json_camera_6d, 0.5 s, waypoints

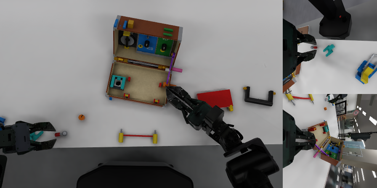R 92 -15 824, -67 -61 41, 71 -69 12, 0. L -290 137 807, 44 9 89, -15 -97 17, 26. Camera 843, 2 -17 -98
{"right": {"position": [0.092, -0.015, 0.824], "rotation": [-0.211, -0.377, -0.902, 0.709, -0.694, 0.124], "gripper": 0.000}, "left": {"position": [-0.290, 0.137, 0.807], "rotation": [-0.885, 0.207, 0.416, -0.149, -0.975, 0.168], "gripper": 0.026}}

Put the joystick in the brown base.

{"right": {"position": [0.095, -0.009, 0.835], "rotation": [-0.227, -0.403, -0.887, 0.709, -0.692, 0.133], "gripper": 0.000}, "left": {"position": [-0.287, 0.137, 0.811], "rotation": [-0.883, 0.207, 0.421, -0.149, -0.975, 0.167], "gripper": 0.000}}
